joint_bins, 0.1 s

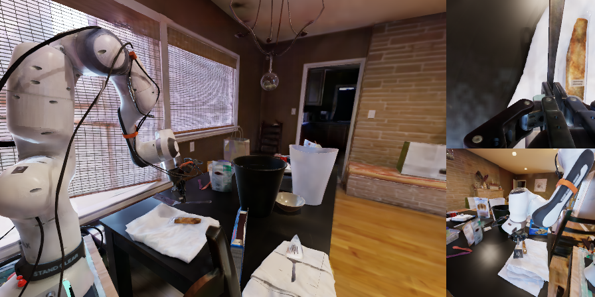R joints -17 9 32 -145 -41 151 -79, 458 102 102, 15 -21 -97, -77 -64 2, 8. Camera 1 -601 537, 70 68 -21, 70 -71 2

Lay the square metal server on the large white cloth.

127 125 127 123 131 131 127 0
